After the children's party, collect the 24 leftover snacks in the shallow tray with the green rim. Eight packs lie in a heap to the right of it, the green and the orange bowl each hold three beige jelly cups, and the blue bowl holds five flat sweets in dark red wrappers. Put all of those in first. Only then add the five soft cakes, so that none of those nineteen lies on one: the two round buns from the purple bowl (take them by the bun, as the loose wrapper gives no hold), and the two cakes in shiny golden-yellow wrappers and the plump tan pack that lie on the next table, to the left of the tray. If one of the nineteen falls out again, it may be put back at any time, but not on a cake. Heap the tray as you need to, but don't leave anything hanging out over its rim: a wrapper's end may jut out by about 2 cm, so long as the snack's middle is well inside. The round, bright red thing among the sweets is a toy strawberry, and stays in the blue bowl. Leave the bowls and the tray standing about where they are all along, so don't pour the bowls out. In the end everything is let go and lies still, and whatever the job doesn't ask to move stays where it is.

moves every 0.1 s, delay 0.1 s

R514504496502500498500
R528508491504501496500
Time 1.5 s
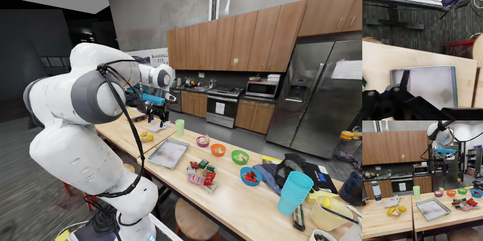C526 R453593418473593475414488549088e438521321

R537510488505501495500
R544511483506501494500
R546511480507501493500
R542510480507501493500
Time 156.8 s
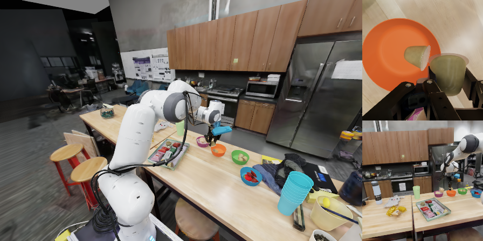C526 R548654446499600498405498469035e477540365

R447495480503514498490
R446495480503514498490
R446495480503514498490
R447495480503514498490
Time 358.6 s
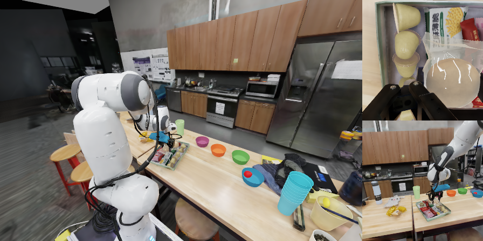C526 R463658438500600498410501543059e447523345

R497531496
R498523497
R499514497502500499514
R500507496502501499512
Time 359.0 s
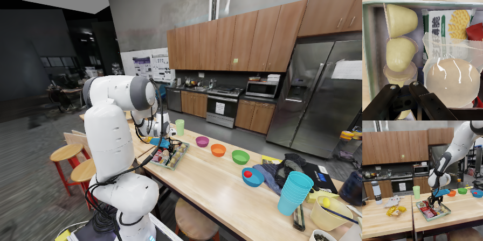C526 R462667438499600498409500542059e449525351

R500503497502501499512
R500501497503501499507
R500501497503501499500
R500501497503501499500
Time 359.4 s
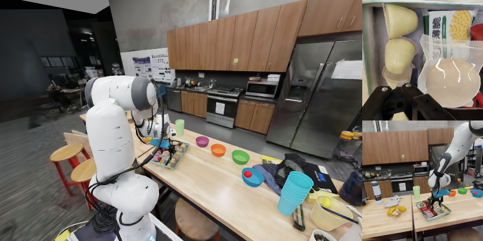C526 R462668438499600499409500541071e449525352

R500501495
R500500495
R500499496
R501497497
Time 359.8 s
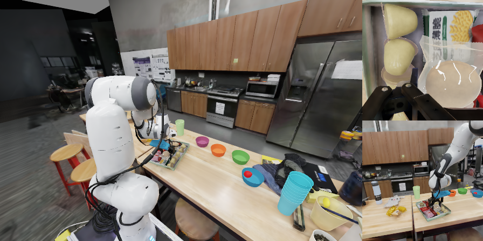C526 R462669437499600500409499542071e449525351

R501496498
R501476499
R500457499
R495441503
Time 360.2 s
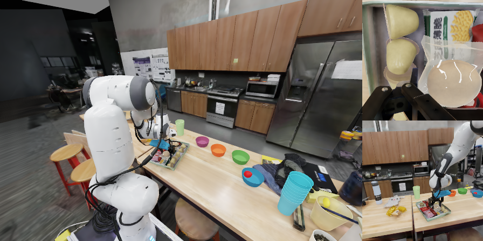C526 R463665437500600502409500542071e448524348

R489432506
R477437519
R467445529498501502500
R461462535497501503500
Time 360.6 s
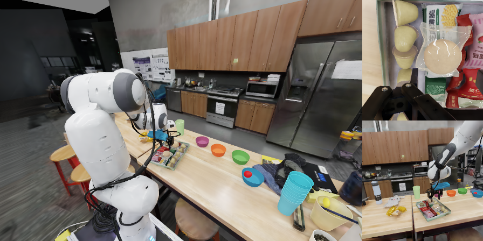C526 R462648440503600503409501542071e444522339

R458475538497500504500
R462486537497500504500
R463491538496500504500
R464493540496500504500
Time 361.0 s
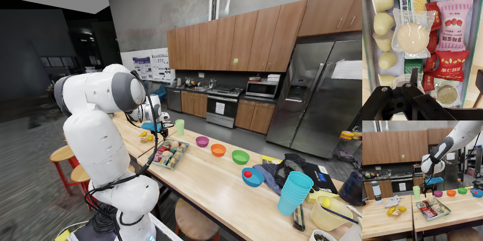C526 R451638450503600504410501543071e443522339

R466494540495500503500
R465493541496500503500
R465492542496499502500
R466493540496499502500
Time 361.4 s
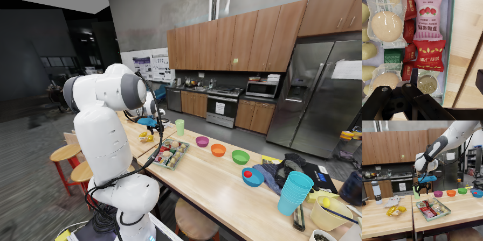C526 R443634458502600504410500543071e443523345

R465493540495499502500
R465493541495500502500
R466494540495500502500
R465494541496499502500
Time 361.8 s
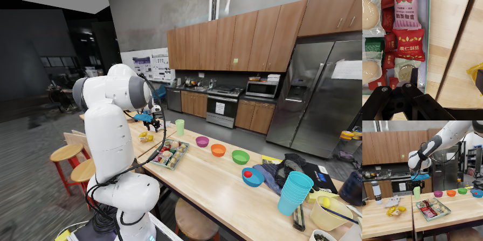C526 R434629469502600504410500543071e444526353

R464494542496499502500
R466495540496499502500
R465494540495500501500
R464495541495500501500
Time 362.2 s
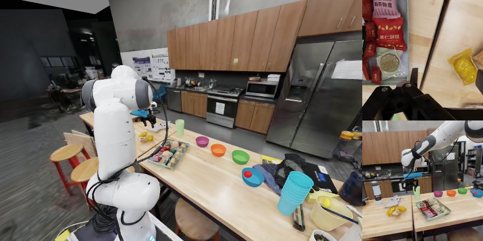C526 R426626478501600504410499543071e444529360

R465496540496500501500
R464497541496499502500
R465499540496499502500
R467500537495499502500
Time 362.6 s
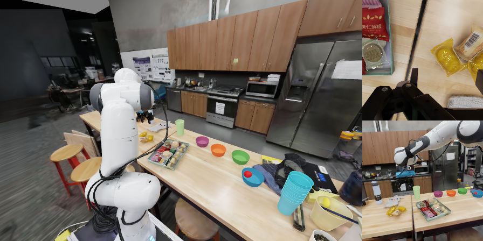C526 R418621488501600504410500543071e443534369

R473504530495499501500
R477510526495500501500
R480514523496500501500
R481516520496499501500
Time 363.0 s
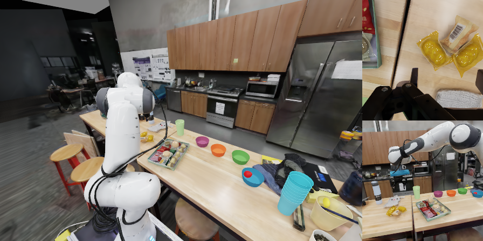C526 R412620496501600504410499543071e441539377

R483517517496499501500
R484516513496499501500
R485515511496499500500
R486514510496499500500
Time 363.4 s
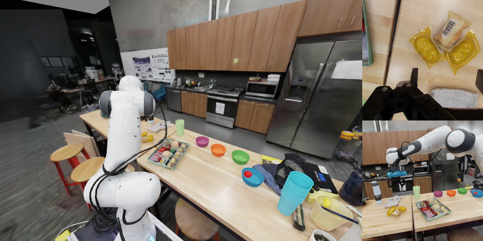C526 R409622500500600503410499543071e440544382

R486513510496499500500
R487514509496499500500
R489513507496499500500
R491513505496499500500
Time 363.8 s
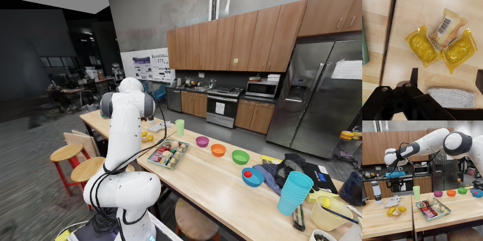C526 R407623502500600503410499543071e439546384

R492512503496499500500
R493511502496499500500
R493510501496499500500
R493510500496499500500
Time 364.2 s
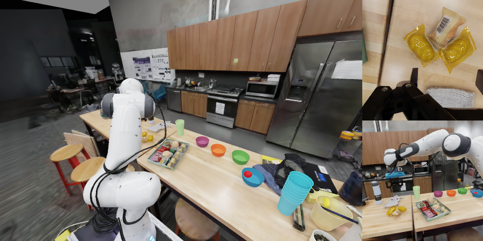C526 R407623503500600502410499543071e439548385

R494509502
R496506503
R498502503
R500498502
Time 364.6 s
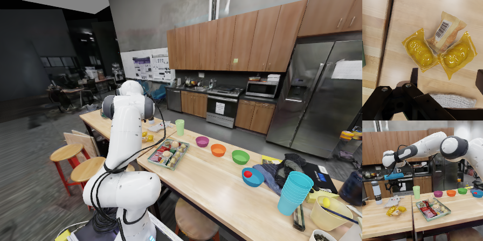C526 R405626503501600500409501542071e438550387

R501497500
R501497499
R500499498
R499500497
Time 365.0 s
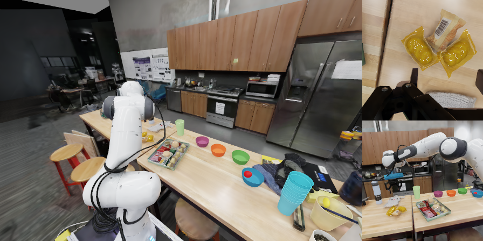C526 R405626504501600500410501543071e437551388

R499500497
R499500497
R500500497
R500500497
R501500498
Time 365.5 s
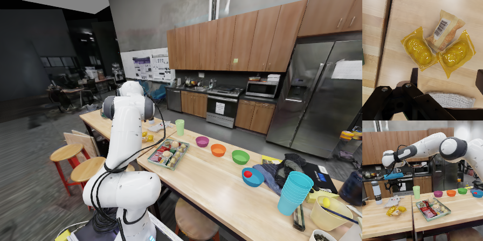C526 R405625504500600500409500542071e437551388

R501500498
R501500498
R498513497499506501500
R495525496498511502500
R493535497498516502500
R490542500498518502500
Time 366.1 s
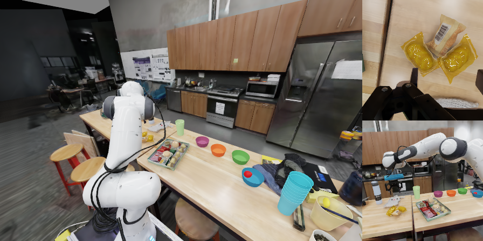C526 R404629502499600497411500546071e437551388

R487545502499519503500
R486546504499520503500
R486546504499520503500
R487545504499520503500
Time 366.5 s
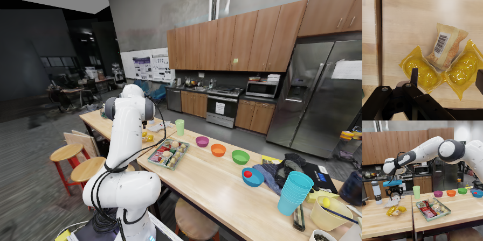C526 R402643500495600493422500562071e437554390

R487545504499520503494
R487544504498520503494
R487545504498519503495
R488545505499518503500
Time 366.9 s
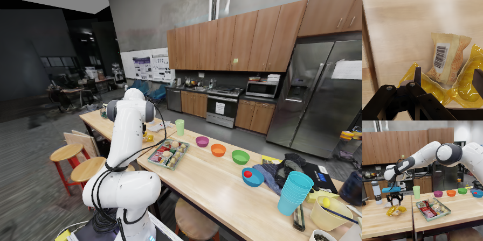C526 R400654499492599491432501574065e437557392

R489546505500513502500
R489546504501508501500
R490541504502505500500
R490537504502504500500
